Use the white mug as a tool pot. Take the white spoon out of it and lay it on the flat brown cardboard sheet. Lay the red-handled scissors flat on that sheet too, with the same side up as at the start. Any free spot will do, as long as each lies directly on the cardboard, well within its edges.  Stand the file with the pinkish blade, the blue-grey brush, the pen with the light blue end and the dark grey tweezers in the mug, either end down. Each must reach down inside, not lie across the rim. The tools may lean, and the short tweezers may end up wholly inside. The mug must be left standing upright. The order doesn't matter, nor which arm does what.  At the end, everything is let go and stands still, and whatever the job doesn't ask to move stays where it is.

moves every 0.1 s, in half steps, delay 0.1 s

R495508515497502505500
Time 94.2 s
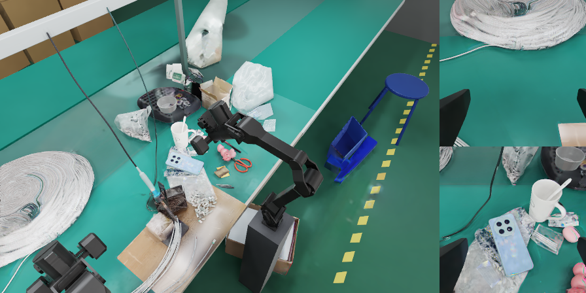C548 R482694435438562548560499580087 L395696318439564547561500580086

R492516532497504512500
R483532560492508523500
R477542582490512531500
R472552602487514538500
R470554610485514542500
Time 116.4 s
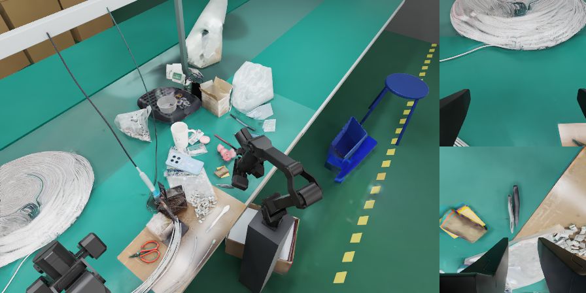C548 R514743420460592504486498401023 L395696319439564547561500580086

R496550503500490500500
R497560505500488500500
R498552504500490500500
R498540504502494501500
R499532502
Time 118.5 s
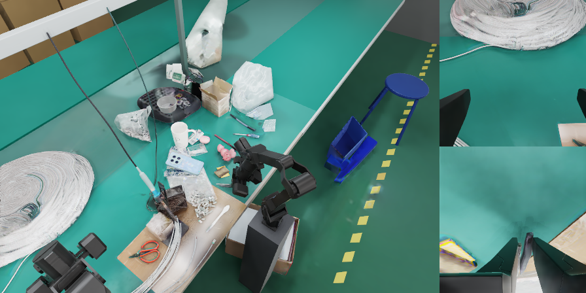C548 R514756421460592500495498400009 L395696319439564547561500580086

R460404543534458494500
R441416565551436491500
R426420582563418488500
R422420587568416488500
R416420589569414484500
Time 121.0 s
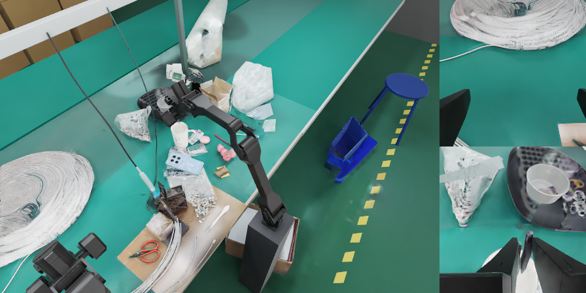C548 R449711488452566558568487572009 L395696319439564547561500580086

R500494500
R502496501
hold
hold
hold
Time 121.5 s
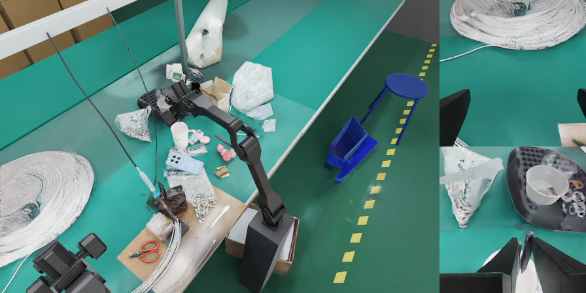C548 R450710488452566558569487572009 L395696319439564547561500580086

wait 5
R496518503495500496500
R496536505493500492500
R497558507488500488500
R497572507486500487500
R495572506486500487500
R495570506486500487500
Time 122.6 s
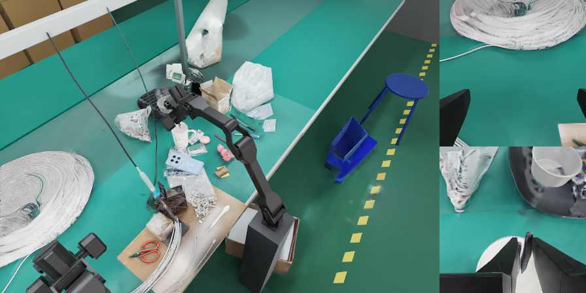C548 R449722489458574553568487572009 L395696319439564547561500580086

R496556505489500490500
R496546503494500495500
R496542503
R496540503
R498536504
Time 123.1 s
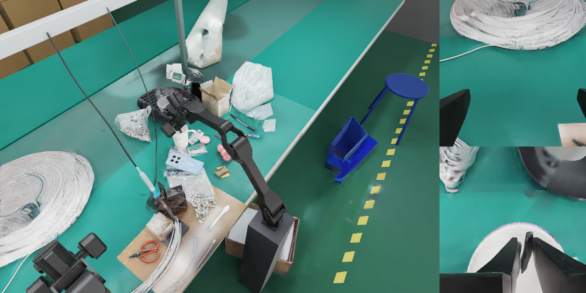C548 R448735490462579548567488573009 L395696319439564547561500580086

R499530502
R499516502499500497514
R500506500499500497508
hold
hold
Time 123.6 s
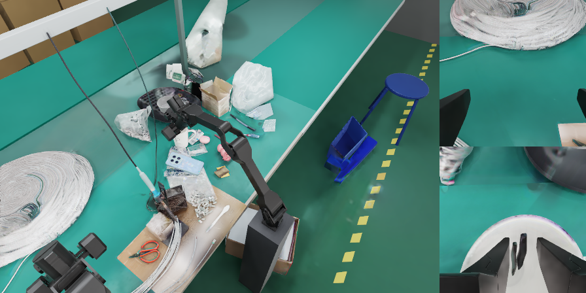C548 R448740490463580547567488573018 L395696319439564547561500580086

hold
hold
hold
R504482495
R507464490
R518440486
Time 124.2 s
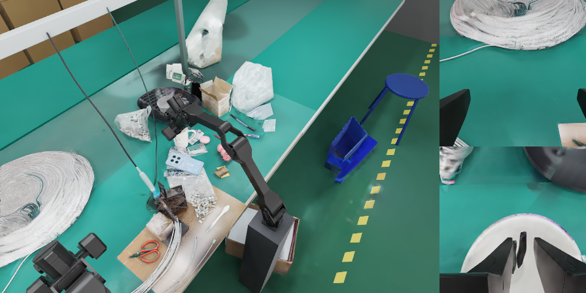C548 R449738490463580547567488573017 L395696319439564547561500580086

R521428479499502502500
R548448487487522509515
R570468497475540515515
R600498509461562521506
R616512512453574524500
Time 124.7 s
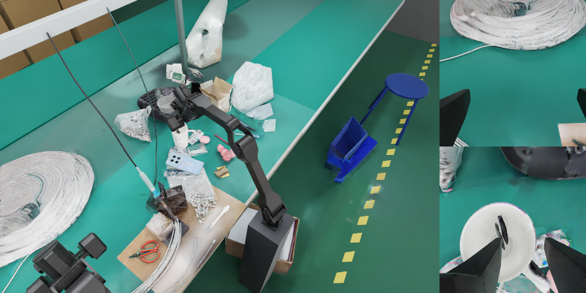C548 R460725488467583545581500559033 L395696319439564547561500580086

R623520516450584527500
R627522518450588527500
R624522514451588528500
R624526514453590529500
R621526515454590527500
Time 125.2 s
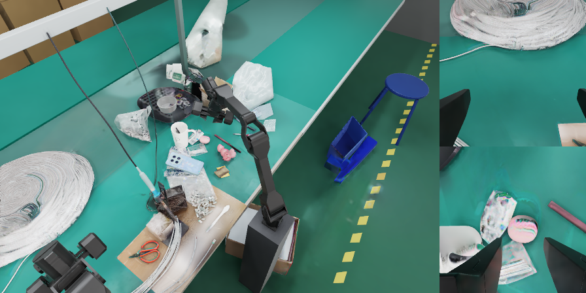C548 R491730492476592531594530482033 L395696319439564547561500580086

R617526515455588525500
R608522515460584523500
R601524515463580522500
R590524511465572519500
R582522510467566518500
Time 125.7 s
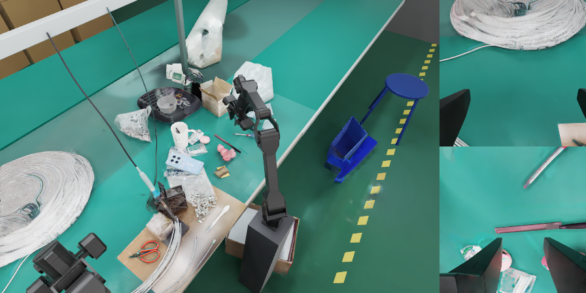C548 R518735495475596516547526416033 L395696319439564547561500580086

R573520510473558516500
R566520509476554513500
R557518507477546511500
R548514505480542510500
R539510505485532508500
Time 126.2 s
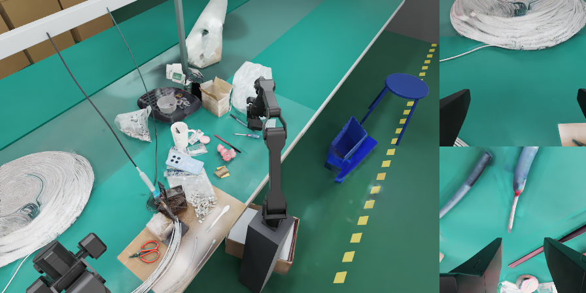C548 R535740497470595507499508400033 L395696319439564547561500580086

R532510506488526507500
R522508504491518505500
R516506503494514504500
R508502502497508501500
hold
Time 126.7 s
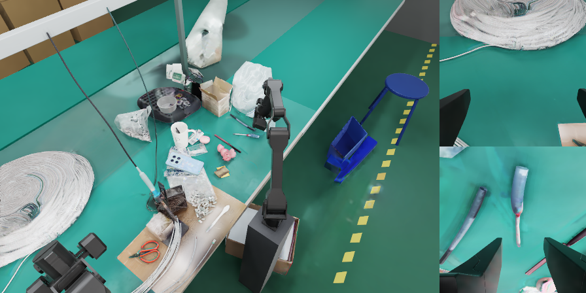C548 R542742498467594505481499402033 L395696319439564547561500580086

hold
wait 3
R501516503500504500500
R501532503500506500500
R503552504500510500500
R503560504500512500500
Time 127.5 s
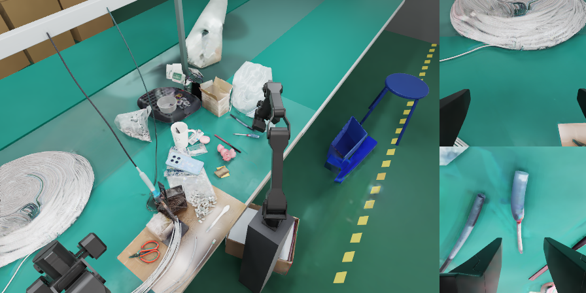C548 R542746498468594506477498403033 L395696319439564547561500580086

R503554504499510502500
R500542500
R501532503
R499530502
R502526501
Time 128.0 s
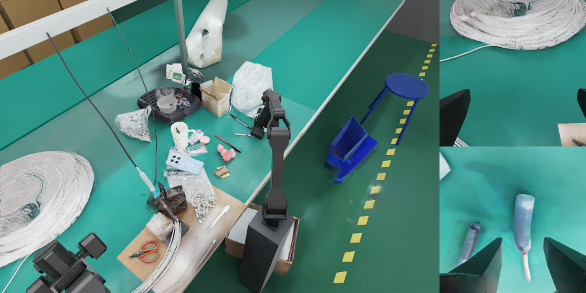C548 R542757499468594508472498404033 L395696319439564547561500580086

R500524500
R500516500500502500494
R498508499500502500494
R500502500500500500488
R499500502500500500488
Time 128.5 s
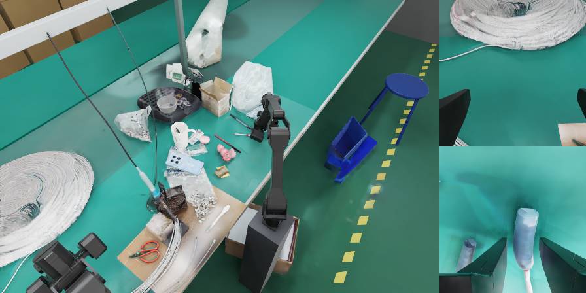C548 R542761498468594508471498404022 L395696319439564547561500580086

R499480502500500500489
R502462501500500500491
R496428500505494498492
R486410498508490497493
R455410497522466491495
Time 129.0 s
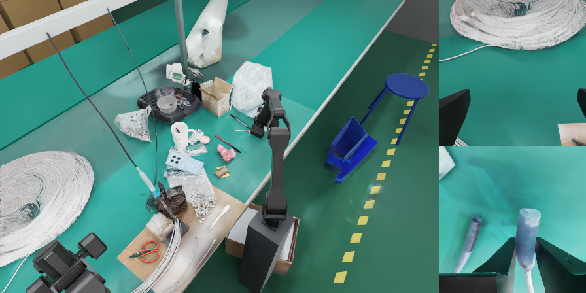C548 R542752499468594508473499404012 L395696319439564547561500580086

R430420494534446483495
R404426492543430478504
R398426492549424476500
R393426492550422475500
R392428491550424475500
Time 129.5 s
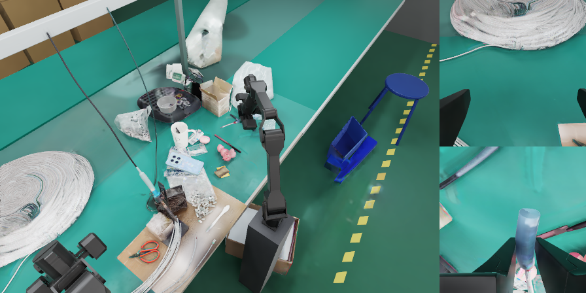C548 R522732497473593524527531409012 L395696319439564547561500580086

R390432490552426474500
R389434492552428474500
R385436490552430474500
R387438491552432474500
R391444493551438476500
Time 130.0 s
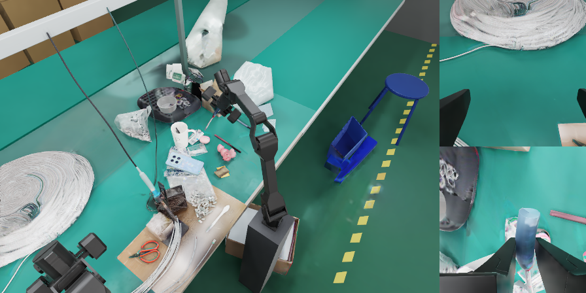C548 R493716495469583546579549464012 L395696319439564547561500580086

R392452494550444477500
R400464493547450480500
R406474493542454480500
R415482493538462480500
R421484494536468484500
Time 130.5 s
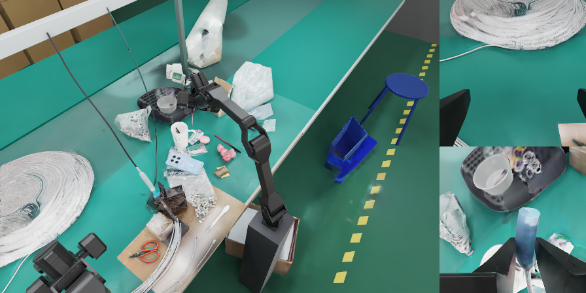C548 R468707494458569559590536523012 L395696319439564547561500580086

R432488494530472488500
R438492495527474489500
R452494495522480491500
R460492496519482493500
R472496498511488494500
